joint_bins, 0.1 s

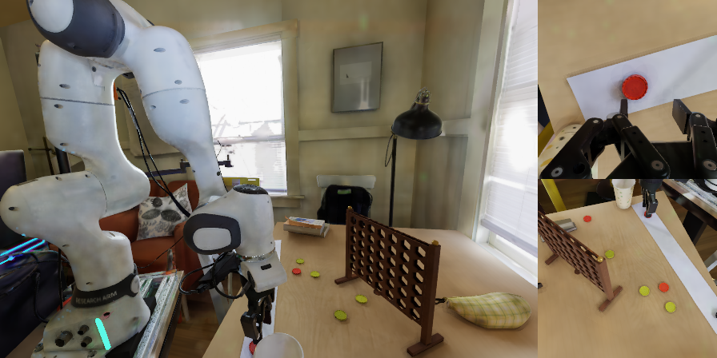R joints -34 9 16 -163 -13 173 26, 346 -86 48, 2 1 -100, 51 86 2, 53. Camera 309 -522 492, 16 97 -19, 98 -17 -5

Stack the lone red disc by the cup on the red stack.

133 136 126 143 123 121 133 154
